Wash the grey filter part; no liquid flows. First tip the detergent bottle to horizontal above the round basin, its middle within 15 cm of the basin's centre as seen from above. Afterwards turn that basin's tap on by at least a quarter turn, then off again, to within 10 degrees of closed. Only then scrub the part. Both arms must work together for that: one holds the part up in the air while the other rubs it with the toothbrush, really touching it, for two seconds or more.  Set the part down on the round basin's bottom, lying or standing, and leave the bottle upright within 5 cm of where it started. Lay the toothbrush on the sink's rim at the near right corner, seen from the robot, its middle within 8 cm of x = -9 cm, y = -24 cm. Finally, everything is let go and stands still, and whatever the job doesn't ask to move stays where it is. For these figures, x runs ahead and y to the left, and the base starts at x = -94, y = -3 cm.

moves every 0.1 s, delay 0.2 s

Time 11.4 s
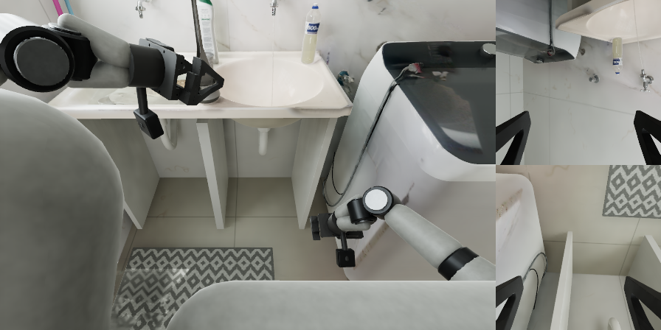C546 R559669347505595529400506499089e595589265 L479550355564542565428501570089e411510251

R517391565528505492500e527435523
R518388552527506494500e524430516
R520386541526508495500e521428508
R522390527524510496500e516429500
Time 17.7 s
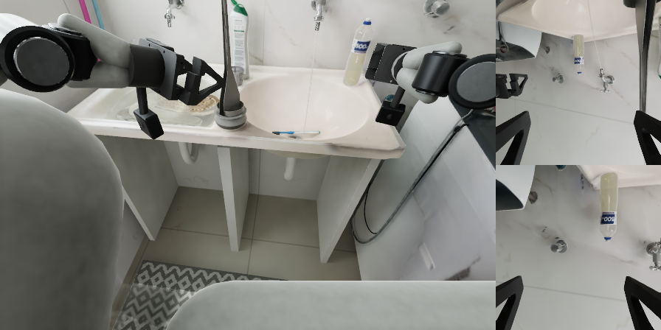C545 R585558383541533585410500544089e617521268 L482551357564542565428501569089e414510253

B519501507
B519501507
B519500508
B519500508
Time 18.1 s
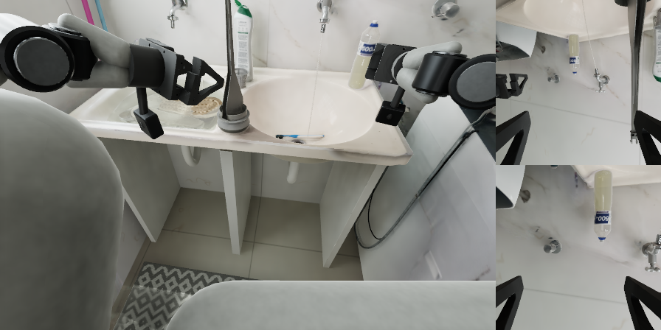C546 R588556380541533585410500543089e620519265 L485549354563542565428501569089e417508250

B519500507
B519500507
B519501507
B519501507
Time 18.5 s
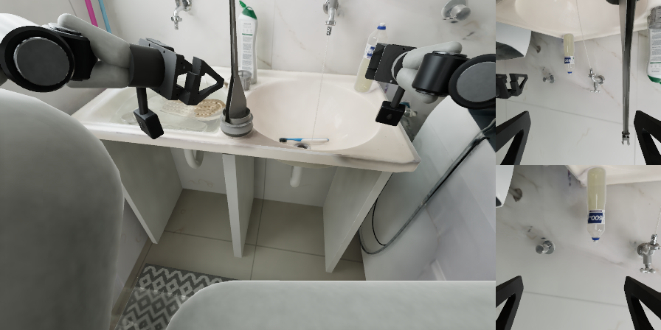C545 R585558384541533585410500544089e616520269 L482550358563542565428501569089e414510254

B519501507
B519500507
B519500507
B519500507
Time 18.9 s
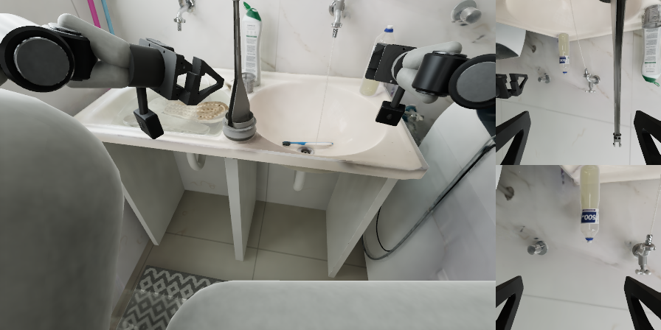C545 R581556384540533585410500543089e613519269 L478549357563542565428501569089e411508252

B520500507
B520501508
B520501508
B519501508
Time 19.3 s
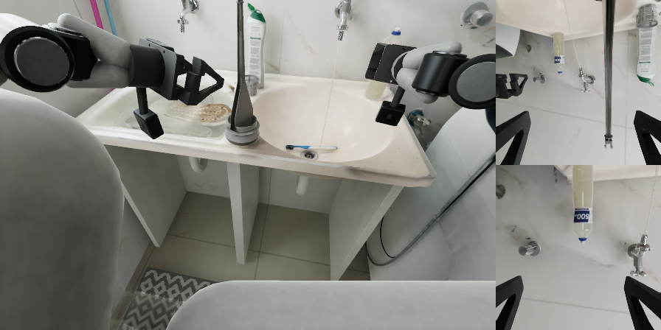C546 R580559383542533585410500544089e611521268 L477551358564542565429501570089e408511254

B519500507
B519500507
B519500507
B519500507
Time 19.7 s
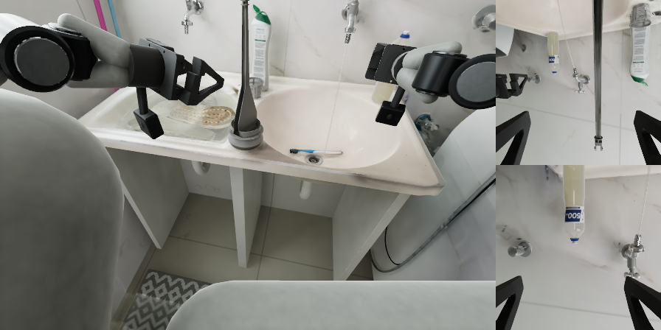C545 R584553387541533585410500543089e616515272 L481545361563542565428501569089e413505256

B519500507
B519500507
B519500507
B519501507
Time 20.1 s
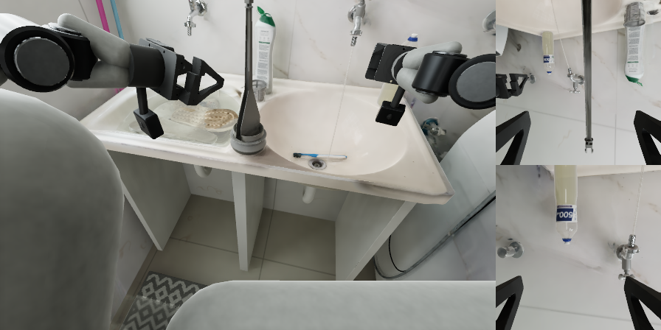C546 R588557382540533585410500543089e620520267 L485550355563542565428501569089e418509250

B519501507
B520501507
B520500508
B520500507
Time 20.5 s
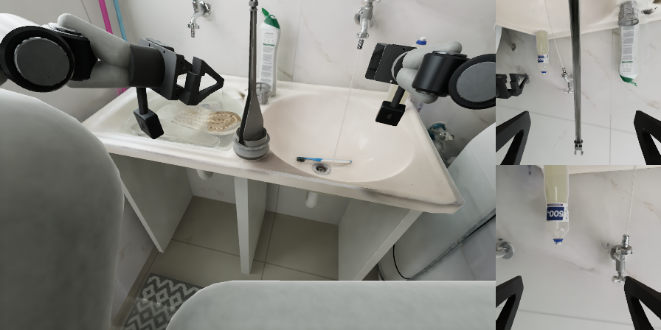C545 R580557385541533585410500544089e612519269 L478549359564542565428501570089e409509255

B519500507
B519500507
B519500507
B519500507
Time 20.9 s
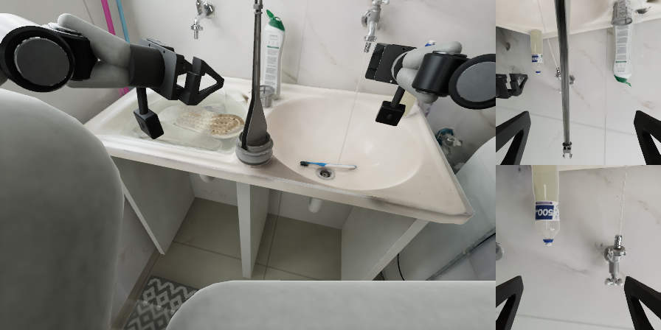C546 R586553381542533584410500544089e617516266 L483546356564542564429501570089e414505252

B519500507
B519501507
B519501507
B520501508
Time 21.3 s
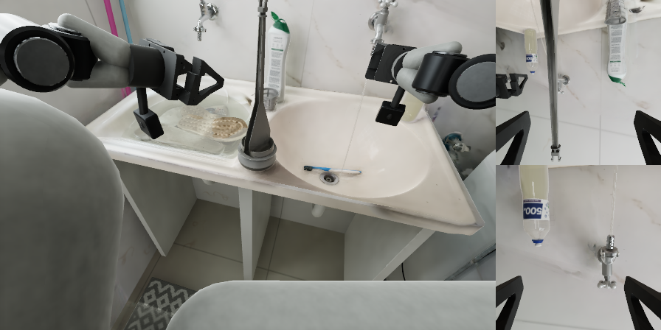C546 R585559386541533585410500543089e617521271 L482551360563542565428501569089e414511255

B520500508
B520500507
B514500505
B509500503
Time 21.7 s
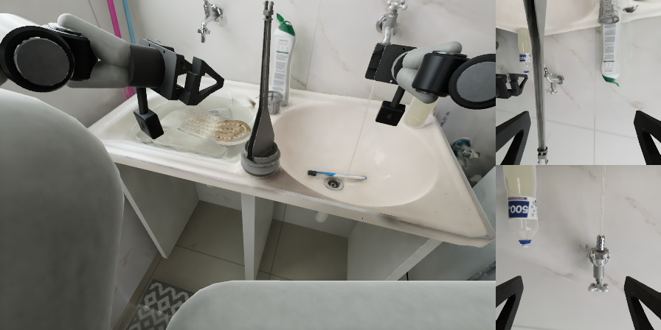C546 R583558384541533585410500543089e616520268 L481550357563542565428501569089e413510252

hold
hold
hold
hold
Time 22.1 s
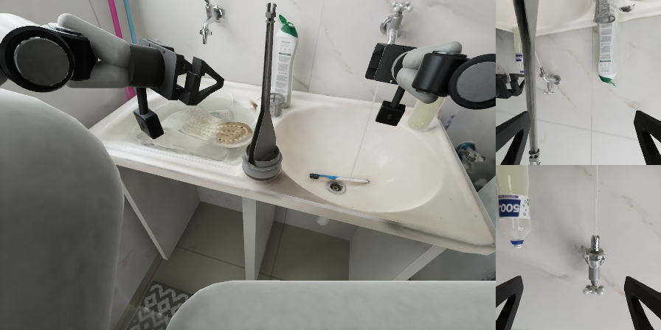C546 R582557381541533585410500543089e614520265 L479550354563542565428501569089e411509250

R504501502e500499499
R516508508500498501500e501501499
R533516516501497501500e503504498
R550525519501497500500e504507498
R559531517500496500500e504509498
R562533512500495500500e504509497
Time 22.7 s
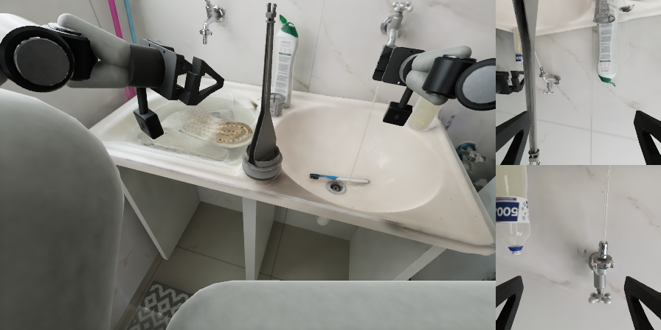C546 R590561385538533587408498540089e614521265 L479550354563542565428501569089e411509250

R562531505500495499500e504508497
R554529498499495499500e504508497
R542522496499496499500e503506497
R526513496e502503499
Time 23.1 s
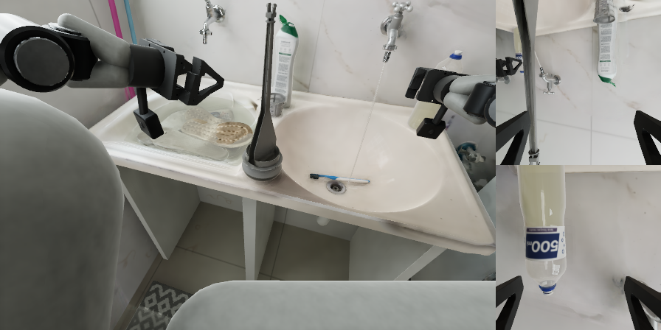C546 R614574389531533589406499534089e616525264 L479550354563542565428501569089e411509250

R510504498e501500499
R501498501
R499497501
R499497501
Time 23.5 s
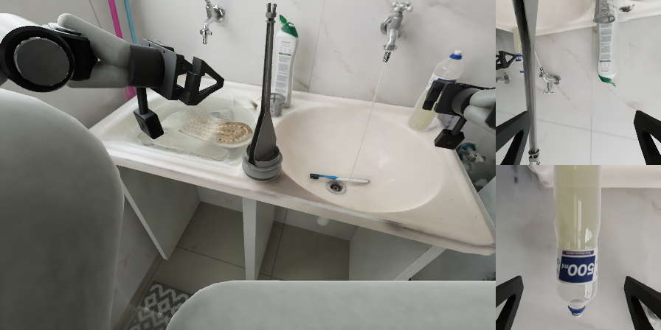C546 R623579388530534589405500532089e617526263 L479550354563542565428501569089e411509250

R499498501
R499498501
R500498501
hold
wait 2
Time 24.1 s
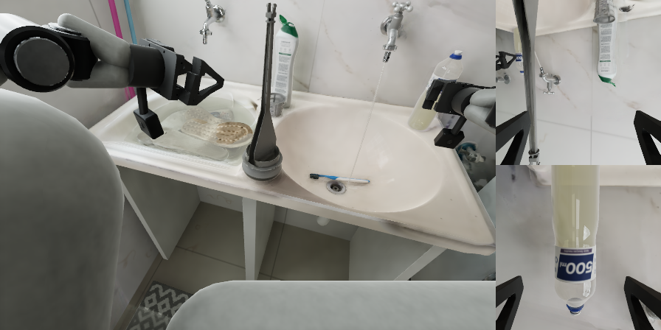C546 R623579388529533590405500531089e617526263 L479550354563542565428501569089e411509250

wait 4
R500499501
R501500502
R501501505
R500502507
R500503509
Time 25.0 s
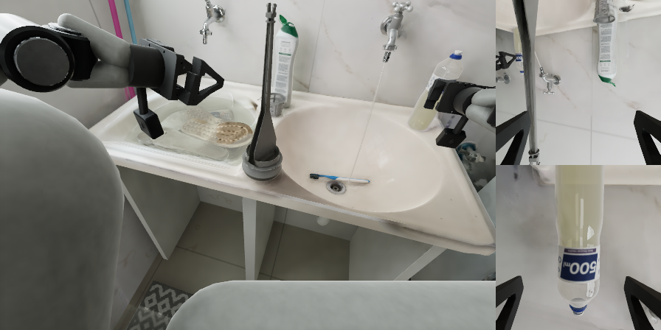C546 R625579389530533590405500532089e617527264 L479550354563542565428501569089e411509250

R500505510
R500506511
R499507511
R500506510
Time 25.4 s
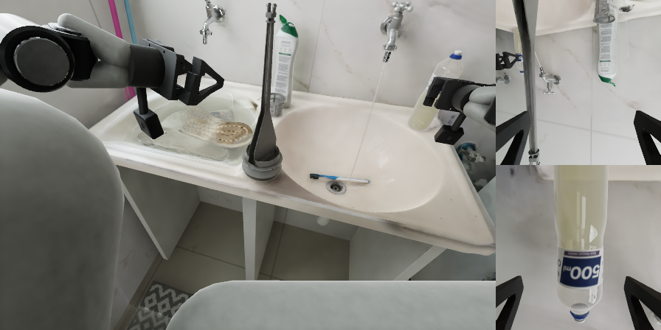C546 R626579392530532590405500532089e616529267 L479550354563542565428501569089e411509250

R500506510
R500506510
R499506511
R499506510
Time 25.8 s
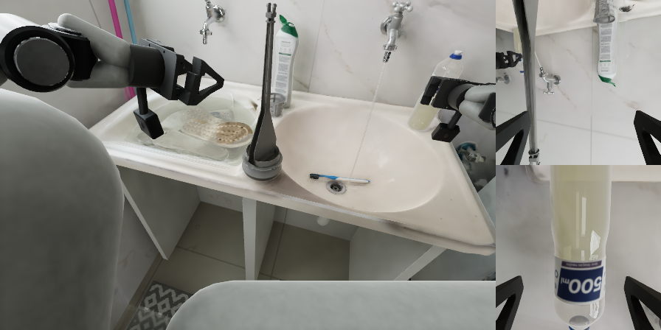C546 R627581397530532590405500532089e615533270 L479550354563542565428501569089e411509250

R500506510
R500505510
R500506511
R499506511
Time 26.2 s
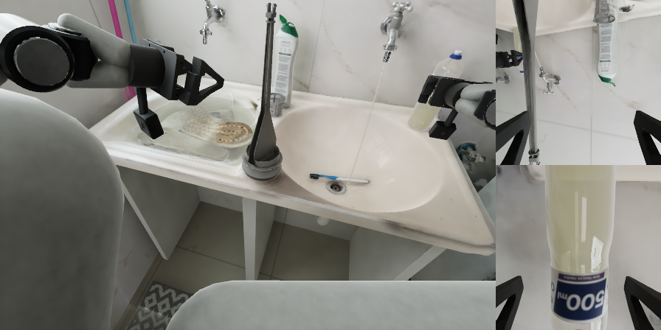C546 R629582401530532590405500532089e613536274 L479550354563542565428501569089e411509250

R499506511
R498506509
R498505509
R498504506
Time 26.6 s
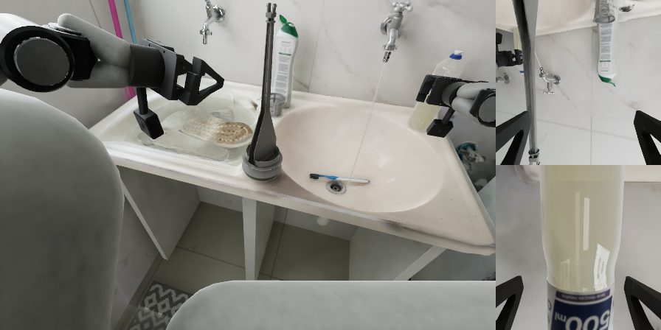C546 R630584405530532590405500532089e611540278 L479550354563542565428501569089e411509250

R498503504
R497501502499499500460
R498500501499499500460
R498500500499499500460
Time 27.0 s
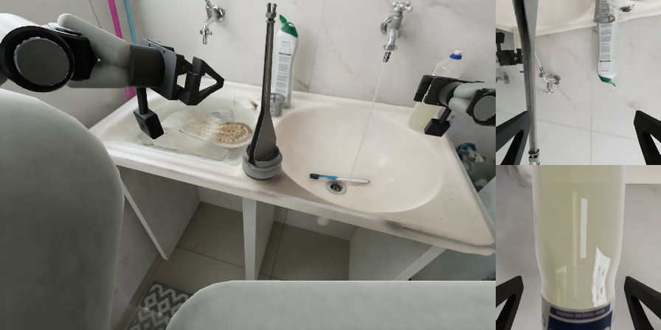C546 R630585407530532590405500532082e609541280 L479550354563542565428501569089e411509250

R499500500499500500460
R499500500499500500460
R499500500499500500460
R499499500499500500460
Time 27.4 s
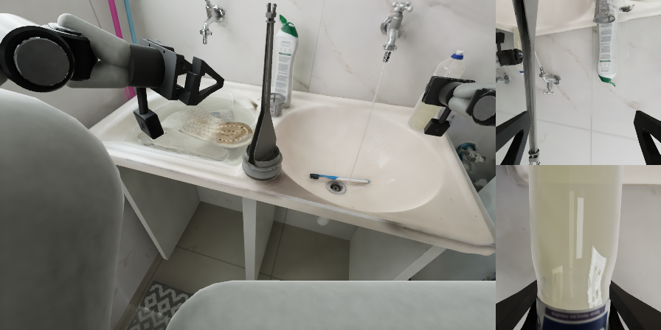C546 R630585407529532590405500531049e609542280 L479550354563542565428501569089e411509250

R499498500
R499496500
R499493499
R499490499
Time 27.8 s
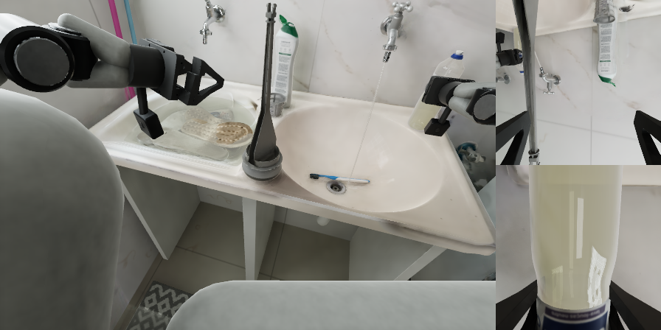C546 R630585407529533590405500531049e609541280 L479550354563542565428501569089e411509250

R497487500
R498483500
R498480501
R499477502
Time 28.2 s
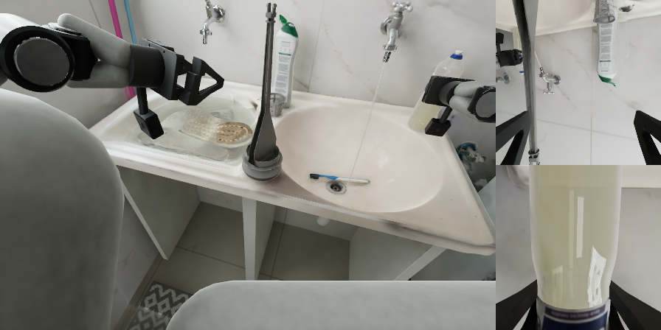C546 R629585407528535589405500530049e609540280 L479550354563542565428501569089e411509250

R500474503
R500472503503500500490
R501474503503501500490
R501477503503501499490
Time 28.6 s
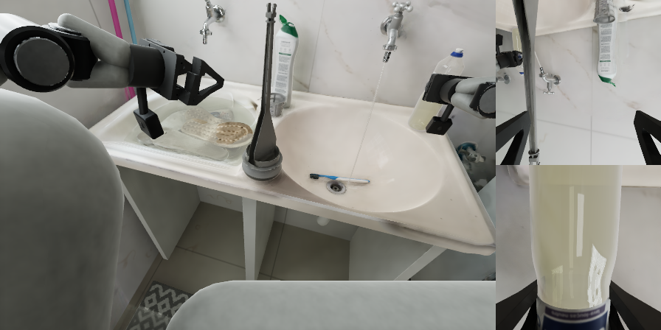C546 R628583406528537589405500530049e610538279 L479550354563542565428501569089e411509250

R500480503503500499490
R499483503503500499490
R500484503503500499490
R499484503503500500490
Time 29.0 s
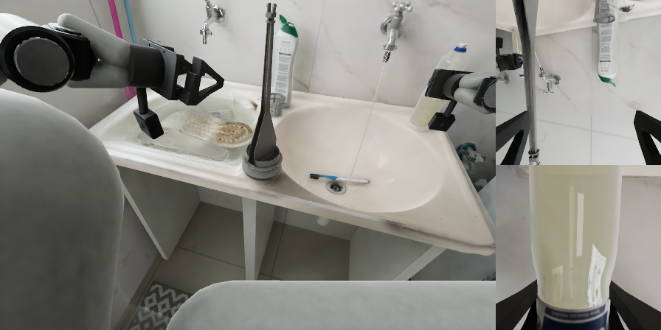C546 R629581406528537589405500530049e610537279 L479550354563542565428501569089e411509250

R500483503503500500490
R500483503503500499490
R500485503503500499490
R501490502
R501494501
